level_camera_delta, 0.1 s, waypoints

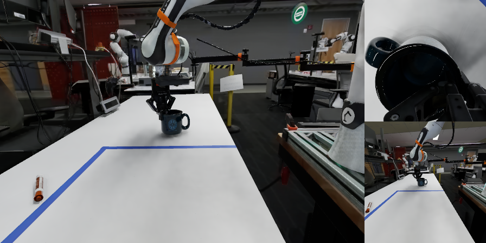R -96 226 807, -2 100 -1, -82 -2 -58, 13. Camera 311, -1 29 96, 100 4 0

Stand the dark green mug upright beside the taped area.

R502511508501500499487
